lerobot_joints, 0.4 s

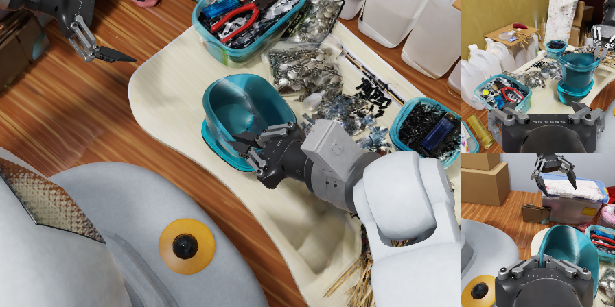R joints -14 39 -43 108 30 -15 -52, 331 38 158, -17 76 -63, 96 27 7, 7. L joints 116 -46 -67 -127 -29 22 45, 340 258 185, 60 -57 -57, -72 -69 -7, 101. Camera 126 -188 930, 23 26 -94, 75 -67 0
{"right_j1.pos": -14.5, "right_j2.pos": 39.4, "right_j3.pos": -43.3, "right_j4.pos": 107.6, "right_j5.pos": 29.6, "right_j6.pos": -15.1, "right_j7.pos": -51.6, "right_grip.pos": 7, "left_j1.pos": 115.8, "left_j2.pos": -45.6, "left_j3.pos": -67.0, "left_j4.pos": -126.9, "left_j5.pos": -28.5, "left_j6.pos": 21.9, "left_j7.pos": 45.4, "left_grip.pos": 99}

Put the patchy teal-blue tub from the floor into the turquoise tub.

{"right_j1.pos": -13.3, "right_j2.pos": 39.8, "right_j3.pos": -43.6, "right_j4.pos": 108.0, "right_j5.pos": 29.7, "right_j6.pos": -17.4, "right_j7.pos": -52.3, "right_grip.pos": 0, "left_j1.pos": 122.6, "left_j2.pos": -63.6, "left_j3.pos": -69.7, "left_j4.pos": -134.2, "left_j5.pos": -27.8, "left_j6.pos": 27.6, "left_j7.pos": 33.3, "left_grip.pos": 100}
